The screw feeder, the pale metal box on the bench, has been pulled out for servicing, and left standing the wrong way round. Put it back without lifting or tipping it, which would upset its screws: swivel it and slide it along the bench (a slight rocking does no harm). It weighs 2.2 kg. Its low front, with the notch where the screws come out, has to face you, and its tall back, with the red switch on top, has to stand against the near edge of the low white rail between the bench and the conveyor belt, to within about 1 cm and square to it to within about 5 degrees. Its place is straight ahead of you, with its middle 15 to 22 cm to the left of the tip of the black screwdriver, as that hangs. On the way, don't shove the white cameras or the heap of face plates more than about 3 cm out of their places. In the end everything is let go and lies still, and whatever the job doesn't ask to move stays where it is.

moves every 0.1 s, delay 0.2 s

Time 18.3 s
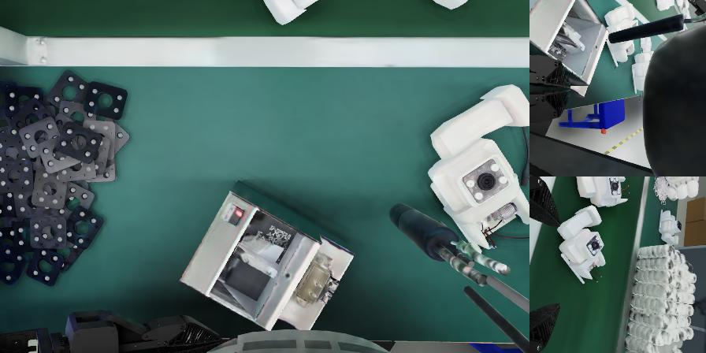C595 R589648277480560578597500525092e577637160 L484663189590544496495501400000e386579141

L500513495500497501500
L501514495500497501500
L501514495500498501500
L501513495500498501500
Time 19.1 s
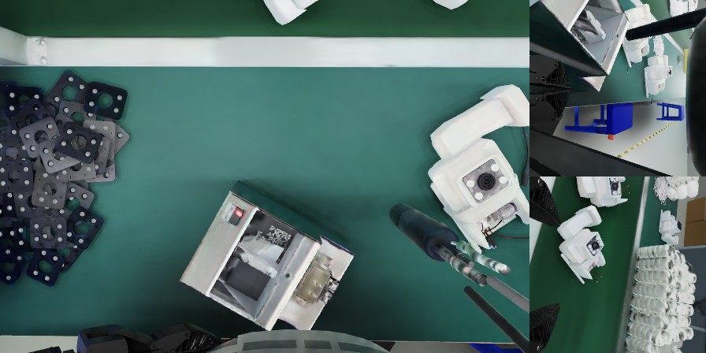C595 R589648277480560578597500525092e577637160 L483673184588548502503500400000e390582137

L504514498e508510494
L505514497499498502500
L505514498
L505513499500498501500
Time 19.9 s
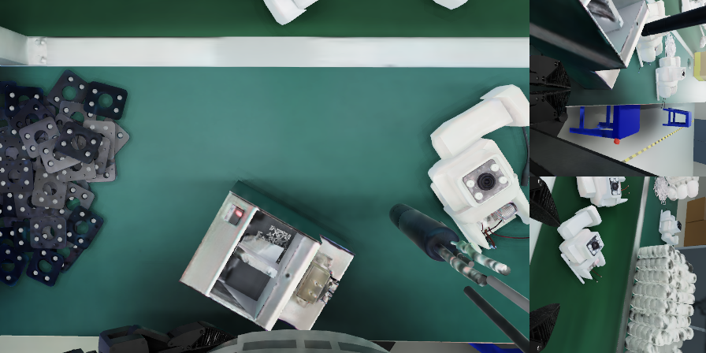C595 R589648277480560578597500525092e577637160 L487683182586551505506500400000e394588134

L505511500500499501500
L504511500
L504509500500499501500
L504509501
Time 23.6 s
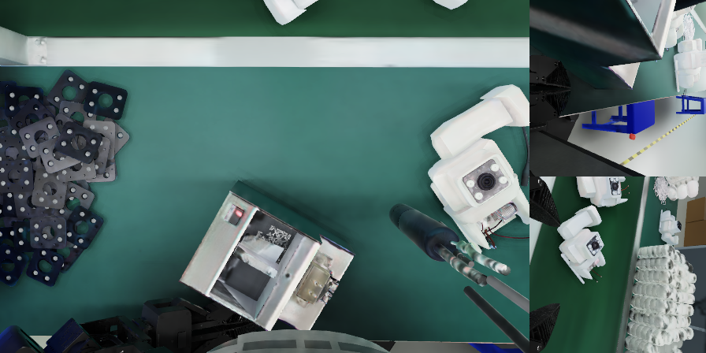C595 R589648277480560578597500525092e577637160 L495699183583556496495500400000e401605137

L501498510
L501496507
L501496508
L501494510
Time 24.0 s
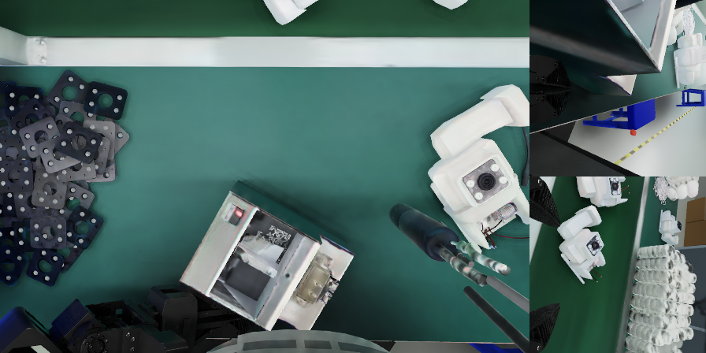C595 R589648277480560578597500525092e577637160 L496699186583556493491500400000e401608140

L501492512
L500492515502501499500
L500492518502502498500
L500493522502504498500
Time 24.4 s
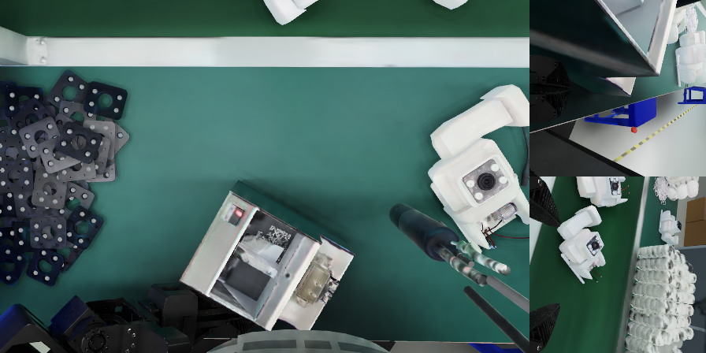C595 R589648277480560578597500525092e577637160 L496699186582557490490497401000e401609141

L499494523502505497500
L499494523503506497500
L499495524503506497500
L501496519502503498500
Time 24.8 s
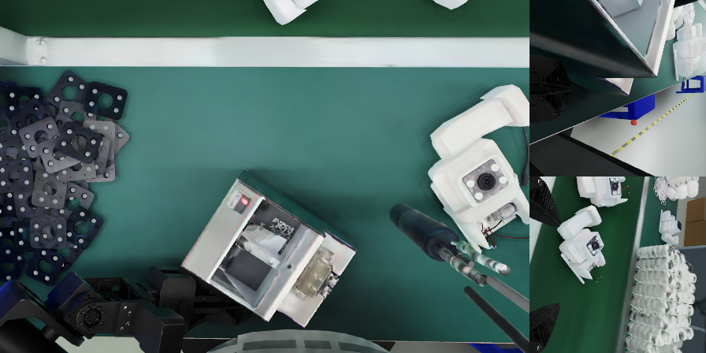C595 R589648277480560578597500525092e577637160 L495698190582555483481497402000e400612145

L501496521503503498500
L499495521502505498500
L499495521502503498500
L500495523503503498500
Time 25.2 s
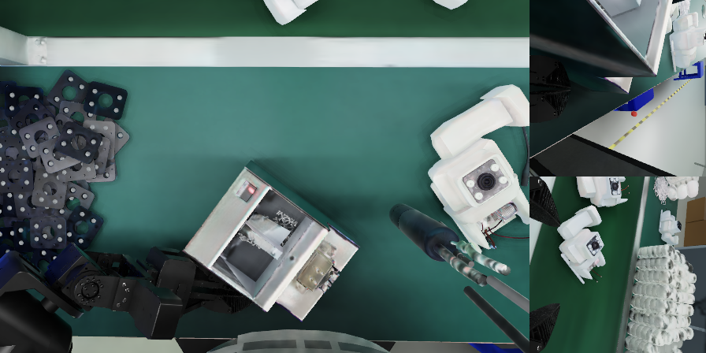C595 R589648277480560578597500525092e577637160 L494698193581554475472497404000e400616151

L500496521502505498500
L502497519502503498500
L503497522503502498500
L501495523502504497500
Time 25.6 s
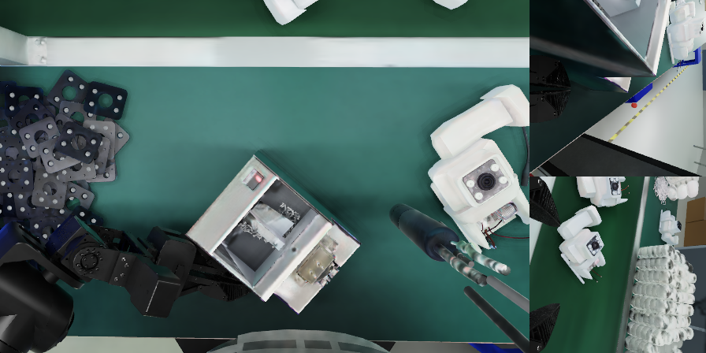C595 R589648277480560578597500525092e577637160 L493697197579553468464497407000e400620157

L502495523502502498500
L501494526502502498500
L502494522501505497500
L504496519502502497500
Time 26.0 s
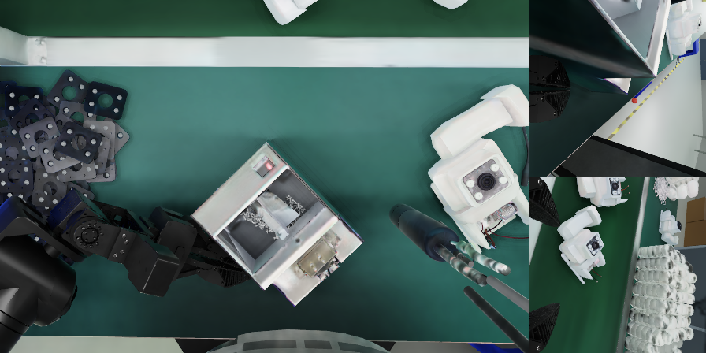C595 R589648277480560578597500525092e577637160 L493697200577552463458497409000e401623162

L506496520502502498500
L504495521501505498500
L505495522502502497500
L505494525503501497500
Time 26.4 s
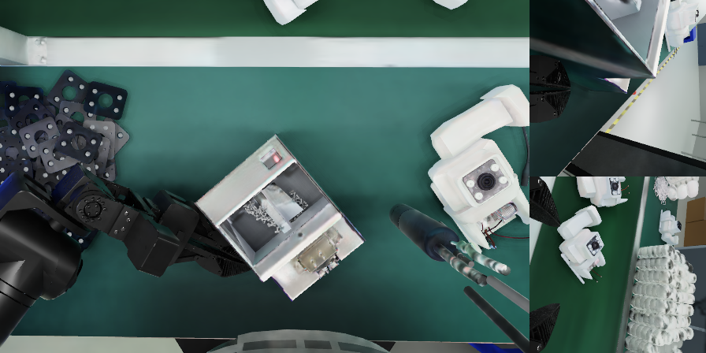C595 R589648277480560578597500525092e577637160 L492697203574550454449496414000e403626169

L504494521501505497500
L506495518501503498500
L508495520502502497500
L508495519501505497500
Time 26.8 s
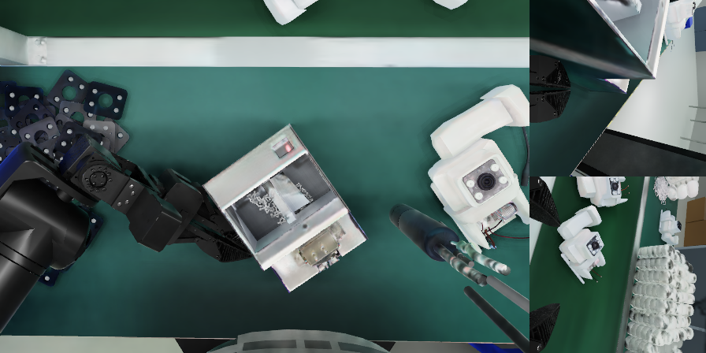C595 R589648277480560578597500525092e577637160 L492696208571549449443497418000e406629176

L508495518501502497500
L509495521502500497500
L509494527502502497500e505502529
L504496518502501498500e496497522
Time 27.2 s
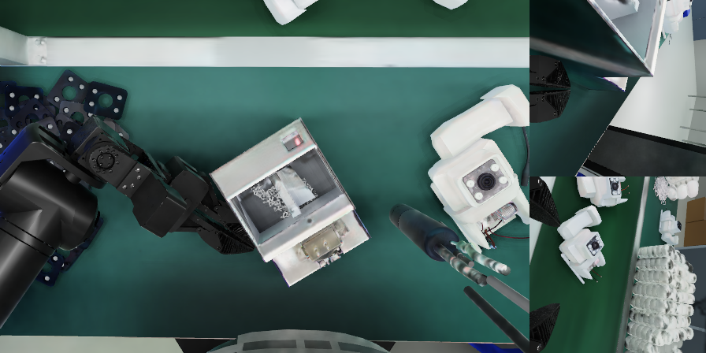C595 R589648277480560578597500525092e577637160 L492696210567548443437497423000e408631181

L496498506
L491502494
L490504489
L493501488500493500500
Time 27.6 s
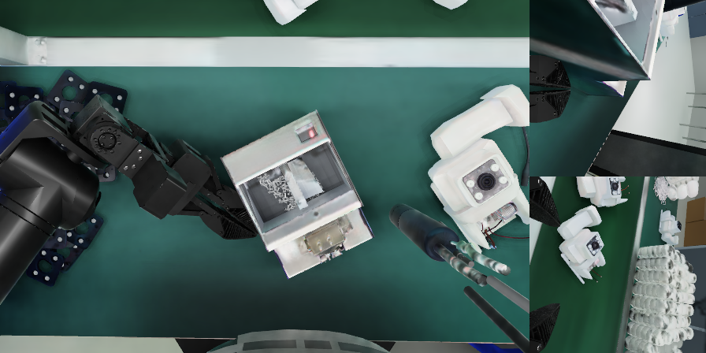C595 R589648277480560578597500525092e577637160 L493695214567547443436500423000e407631186

L497499487501487501500e477483473
L496500485500488502500e479483475
L496499485500488502500
L498499485500485501500
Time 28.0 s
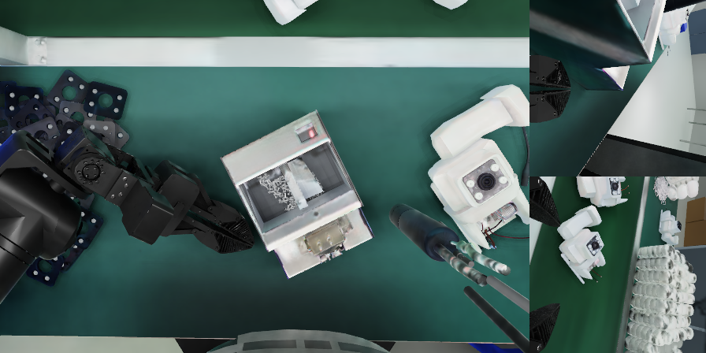C595 R589648277480560578597500525092e577637160 L491695210574548452445501416000e402626179

L498500485499489501500
L499501485499488501500
L499500487500484501500
L498501486499489501500
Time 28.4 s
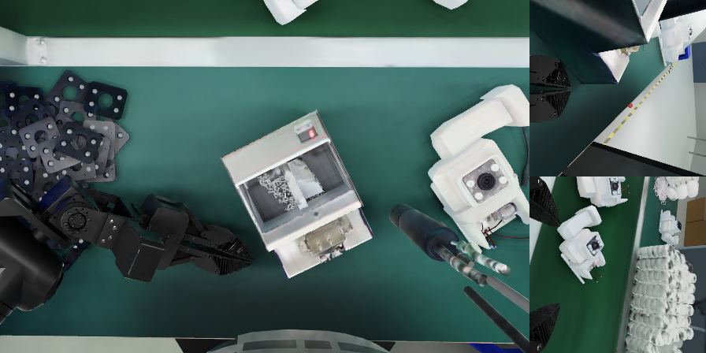C595 R589648277480560578597500525092e577637160 L492695205581549467462500407000e396620168

L500501486499489501500
L503500488500484501500
L502501486499489500500
L503501486499489500500
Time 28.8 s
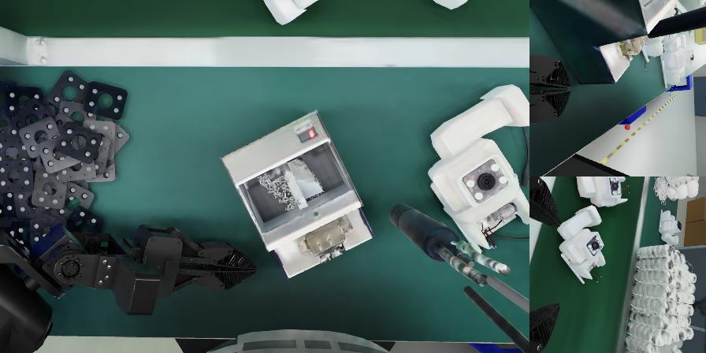C595 R589648277480560578597500525092e577637160 L493695202586549485482501402000e393613158

L503500490500483500500
L505499483498481499500
L505500484499481499500
L508499486499482499500
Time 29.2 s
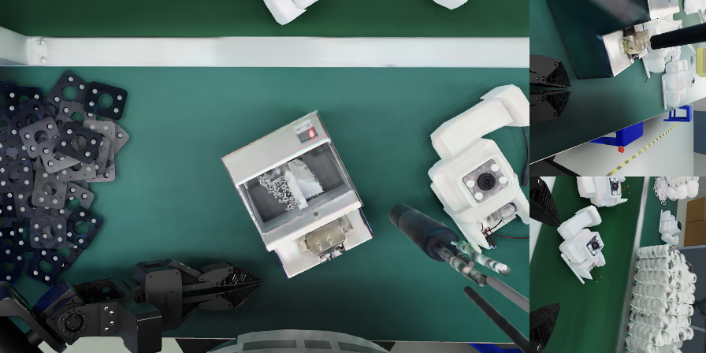C595 R589648277480560578597500525092e577637160 L494695197587549504504501400000e394607148

L510499487499482498500
L508500493499488499500e518495477
L510503493499490499500e520498479
L512503498500487499500
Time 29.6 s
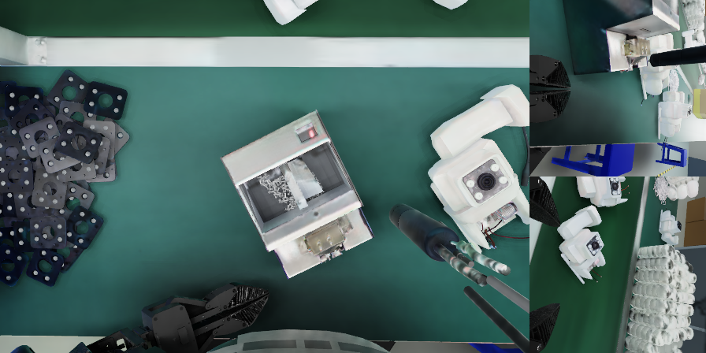C595 R589648277480560578597500525092e577637160 L498695193584548525529500404000e400603136

L513502495499488499500
L512501495499489499500
L511501498500490499500
L512502498499491499500
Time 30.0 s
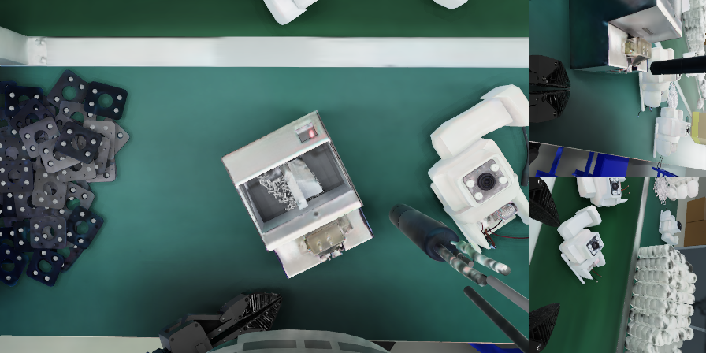C595 R589648277480560578597500525092e577637160 L502696192579547539544500410000e408602129

L510501499499492500500
L507501498500494500500
L505501497499494500500
L506501499499493500500
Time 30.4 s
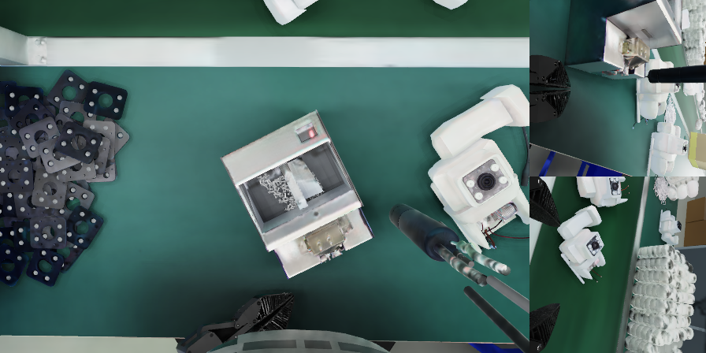C595 R589648277480560578597500525092e577637160 L506696193574546549555500416000e415602124

L507500498499493500500
L507501499500494500500
L507502499500494500500
L507502500499494499500
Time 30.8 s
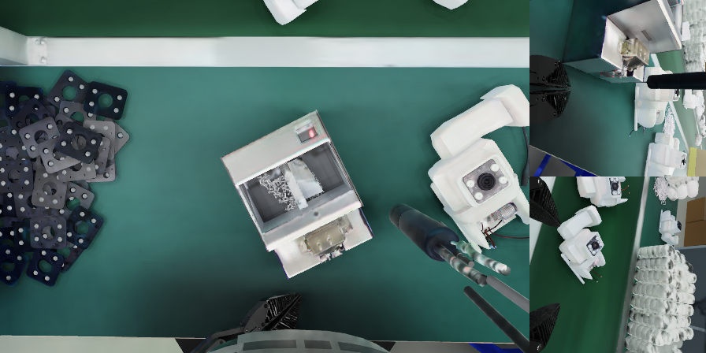C595 R589648277480560578597500525092e577637160 L508696193569546556563500422000e420602121

L508502501499494499500
L506501502500495500500
L507501502500495500500
L507502503500494500500
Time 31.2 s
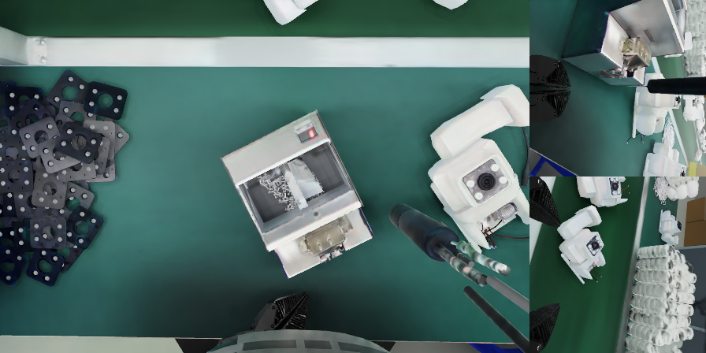C595 R589648277480560578597500525092e577637160 L511697193564547561569500428000e425602119

L508502503499494500500
L507501503499495500500e501505503
L505501502500495500500e497506505
L504500499
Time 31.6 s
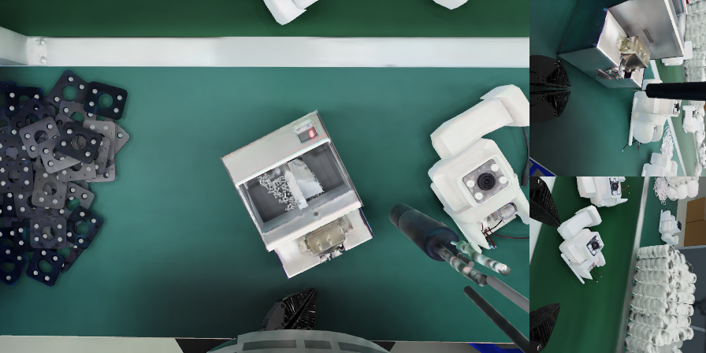C595 R589648277480560578597500525092e577637160 L514697195558547566575500434000e430603118

L502501498
hold
hold
hold
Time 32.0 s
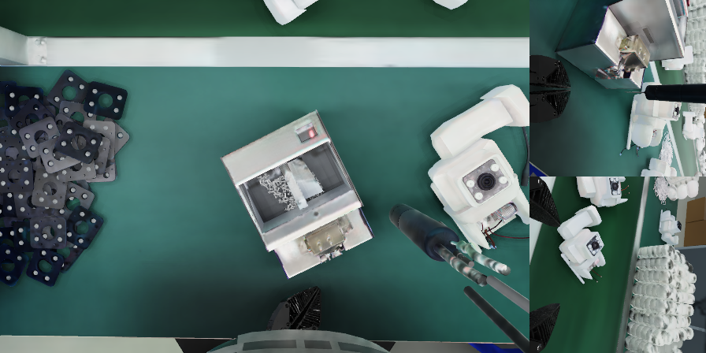C595 R589648277480560578597500525092e577637160 L515697195556547568577500436000e429605120

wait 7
L504501505503502498500
L508504511505503496500
L508507513505504495500
L509506513506505495500e494525520
L509505514506505495500e495525522
L508504512504504496500
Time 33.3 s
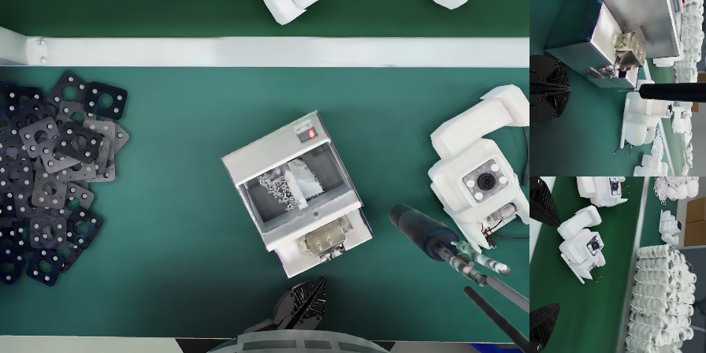C595 R589648277480560578597500525092e577637160 L518698199562539568574499433000e429611124

L505503510503502498500
L503502510502501499500
L501499509
L499497509e493503506
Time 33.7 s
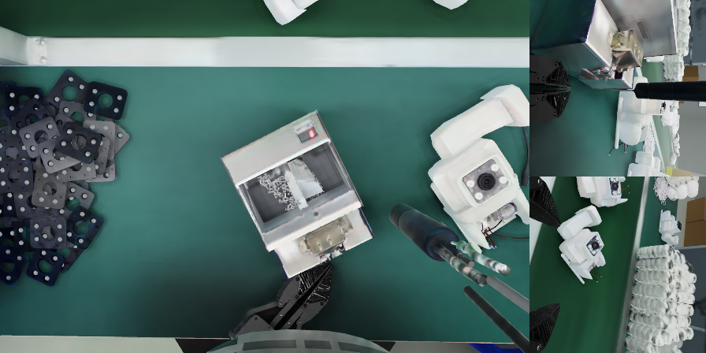C595 R589648277480560578597500525092e577637160 L520700204566532568571500430000e428618130

L498496508e491502505
L497495508
L495493510
L494491513
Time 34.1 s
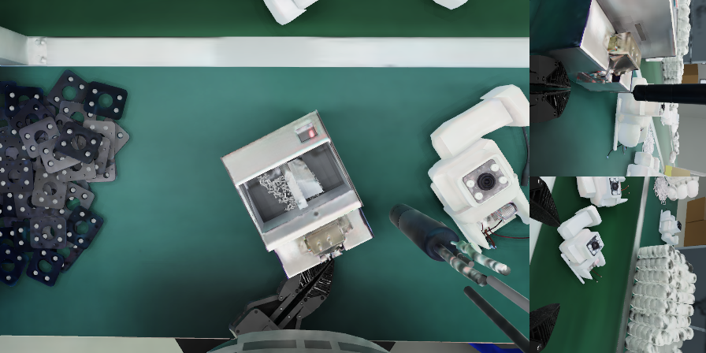C595 R589648277480560578597500525092e577637160 L520700205567532566570500429000e426619132

L491491515502500499500
L489491516502501499500
L488490519502501500500
L487490521502501500500
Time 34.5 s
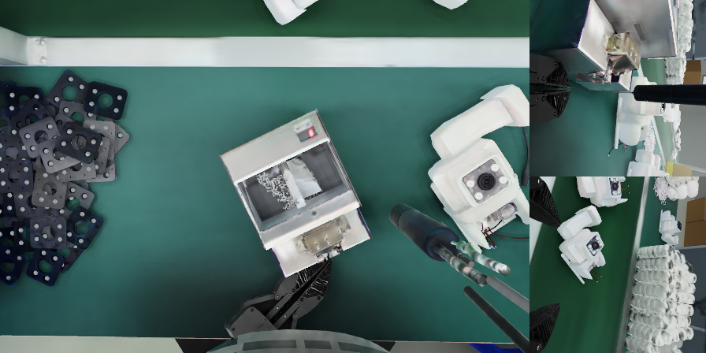C595 R589648277480560578597500525092e577637160 L519699205569533564568498427000e423618132

L486490521502501499500
L487490520502502500500
L487490522503502500500
L486489524503501500500
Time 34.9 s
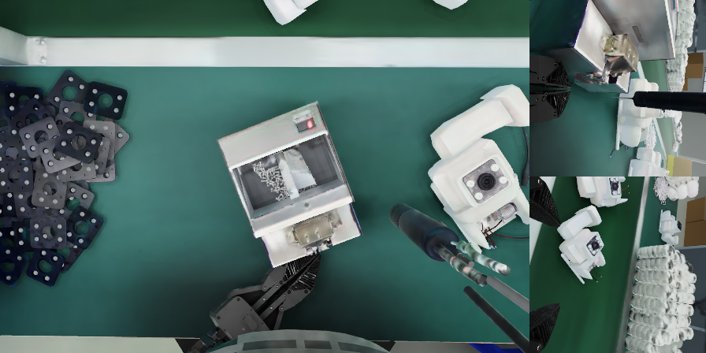C595 R589648277480560578597500525092e577637160 L515698207572535560564498423000e418617134

L488489523503501500500
L489489523503502500500
L489489523502502500500
L489489525503502500500
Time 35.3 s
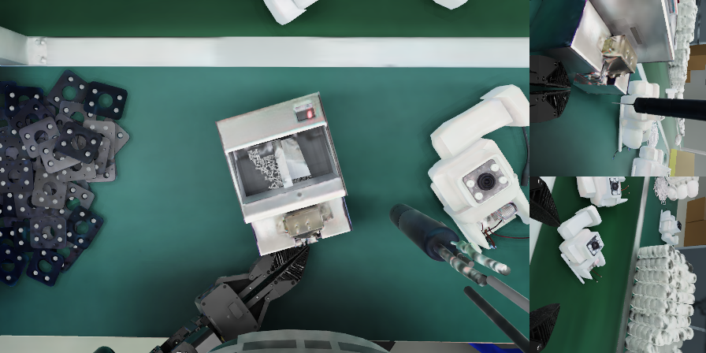C595 R589648277480560578597500525092e577637160 L511698211575536555560498420000e414616136

L490489525503502499500
L490489524503502499500
L489489524503502500500
L490488524503502500500
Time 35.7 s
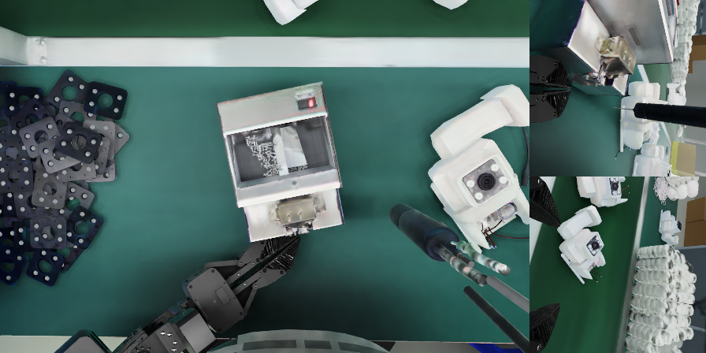C595 R589648277480560578597500525092e577637160 L507697214578537550555497417000e409616139

L490488524503502500500
L491488524503502500500
L491488523503502499500
L492488522503502499500
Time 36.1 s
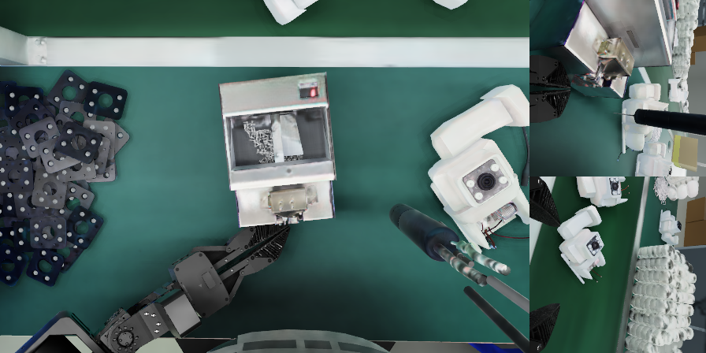C595 R589648277480560578597500525092e577637160 L504696218580538546551497414000e406616143

L493488521503501500500
L494489520503501500500
L494488519503501499500
L494489518503500499500
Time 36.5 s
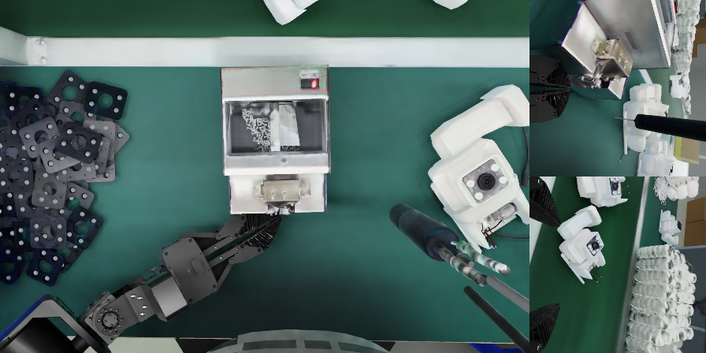C595 R589648277480560578597500525092e577637160 L501696221582539542546497411000e403615146

L494489518503500499500e499501503
L494489517503501499500
L493489518503500499500
L494489518503500499500
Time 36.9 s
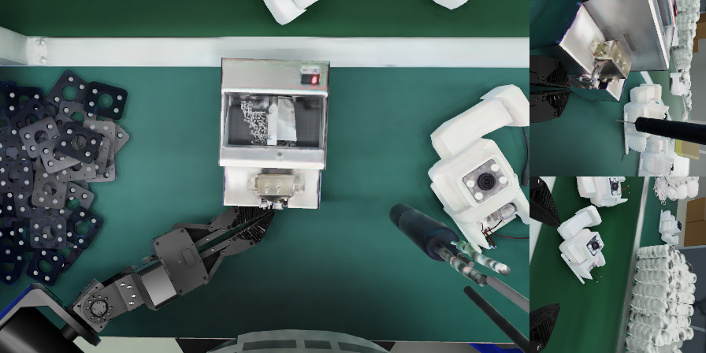C595 R589648277480560578597500525092e577637160 L498695223583539539544497410000e401615148

L494489518503500499500
L494490521503500499500
L495492515504499500500
L494493510504497500500
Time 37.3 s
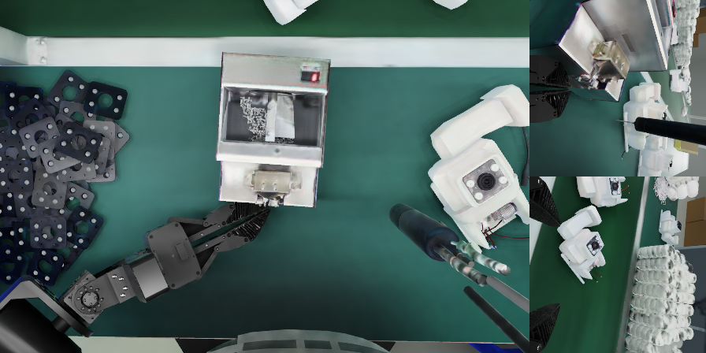C595 R589648277480560578597500525092e577637160 L497694224585539536541496409000e400615149

L493493504504497499500
L495495499503498500500
L497499494
L501501493
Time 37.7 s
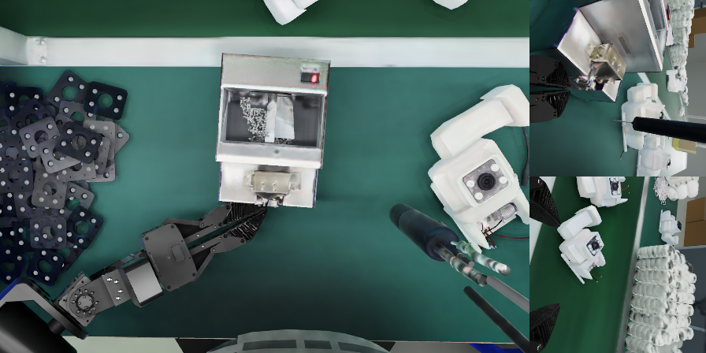C595 R589648277480560578597500525092e577637160 L496693224584538538542499409000e399614149

L495493488500497500500
L489483483499494500500
L484475476499494501500
L481469474499493501500
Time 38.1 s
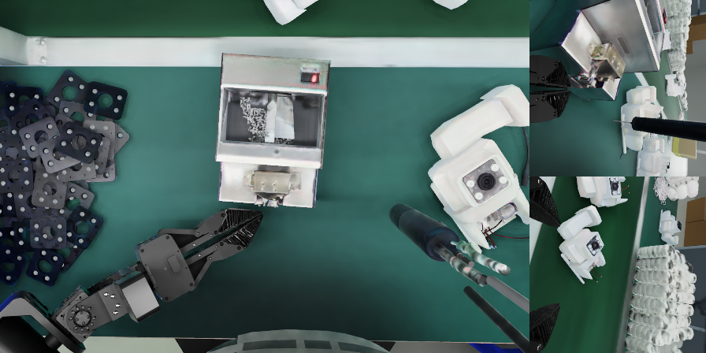C595 R589648277480560578597500525092e577637160 L494691221582538542546500411000e398610146

L480467473499494501540e485453483
L480467474498496501540e487452486
L483474481499496502540
L486480485499496502540
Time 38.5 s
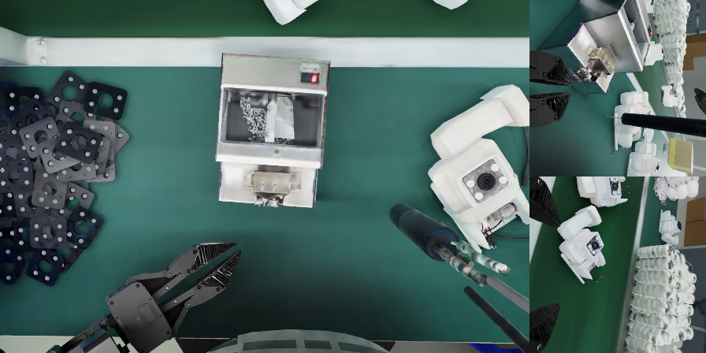C595 R589648277480560578597500525092e577637160 L486678212578539550554500416016e392594140

L493489490499498501540
L498496496500500500540
L499499500500500500529
L499501500500500500516
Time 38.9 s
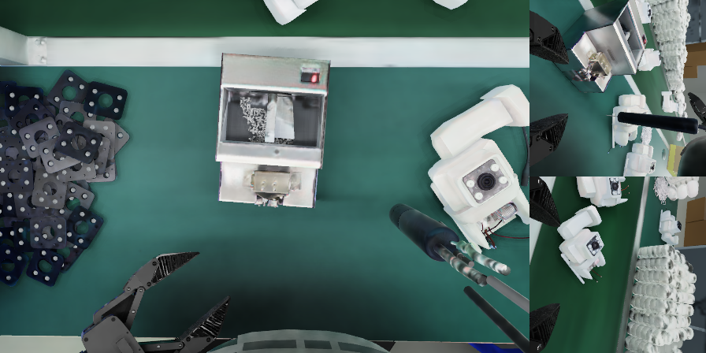C595 R589648277480560578597500525092e577637160 L482672207575541552558500418069e389582137

L500500500500500500506
L500500500
hold
hold
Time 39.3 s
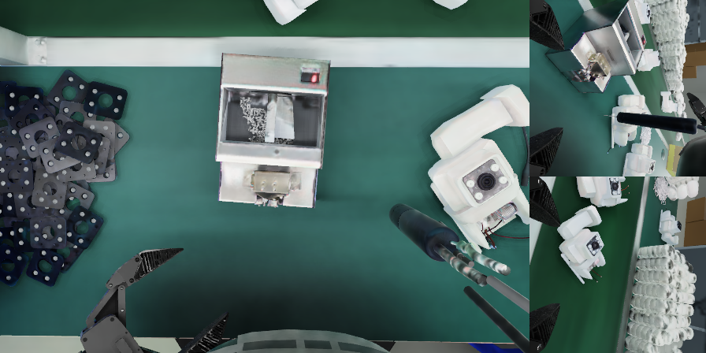C595 R589648277480560578597500525092e577637160 L482672207575540553558500418093e389582137

hold
hold
hold
hold
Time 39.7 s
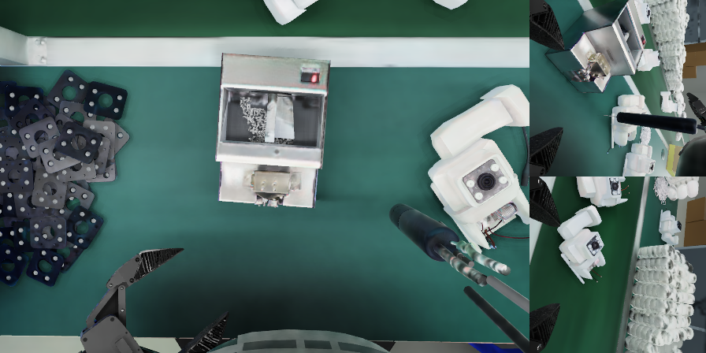C595 R589648277480560578597500525092e577637160 L482671207575540553558500418092e389582137

hold
hold
hold
hold
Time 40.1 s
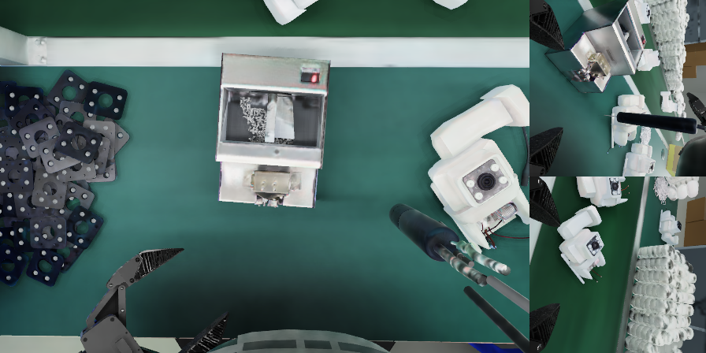C595 R589648277480560578597500525092e577637160 L482671207575540553558500418092e389582137

hold
hold
hold
hold
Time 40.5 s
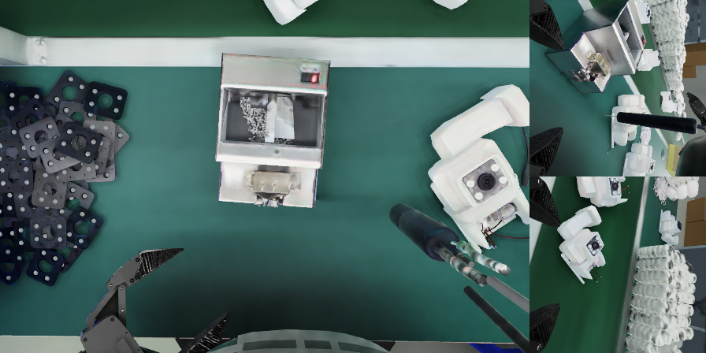C595 R589648277480560578597500525092e577637160 L482671207575540553558500418092e389582137

done
